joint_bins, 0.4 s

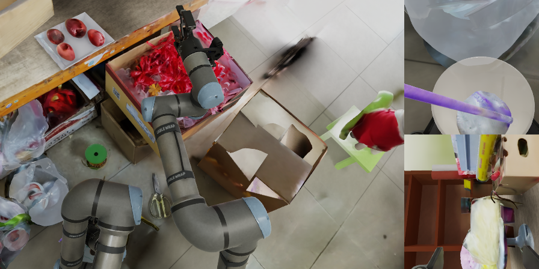R joints -80 -123 -64 6 96 90, 890 -168 768, 96 28 0, 0 0 -100, 88. L joints -103 -160 -144 58 129 -55, 355 172 27, 46 54 -71, 76 -64 0, 87. Camera 157 17 1525, 38 -27 -89, -9 -96 25

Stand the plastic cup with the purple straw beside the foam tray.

128 128 128 128 128 128 254 129 127 128 129 128 129 254
